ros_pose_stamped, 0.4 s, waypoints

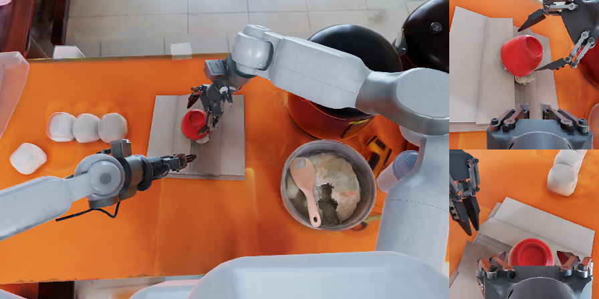R 500 80 92, -16 50 -85, 94 33 1, 88. L 388 90 101, 39 -56 -73, -11 -81 57, 19. Camera 115 12 964, 32 -1 -95, -5 -100 0
right_pose: {position: {x: 0.4997, y: 0.0802, z: 0.0924}, orientation: {x: -0.557, y: -0.785, z: -0.161, w: 0.218}}
right_gripper: {position: 0.0882}
left_pose: {position: {x: 0.3882, y: 0.0897, z: 0.1014}, orientation: {x: 0.930, y: 0.008, z: 0.205, w: 0.304}}
left_gripper: {position: 0.0192}

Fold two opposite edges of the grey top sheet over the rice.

right_pose: {position: {x: 0.5000, y: 0.0799, z: 0.1724}, orientation: {x: -0.557, y: -0.785, z: -0.161, w: 0.218}}
right_gripper: {position: 0.0894}
left_pose: {position: {x: 0.3881, y: 0.0896, z: 0.1013}, orientation: {x: 0.930, y: 0.008, z: 0.205, w: 0.305}}
left_gripper: {position: 0.0199}
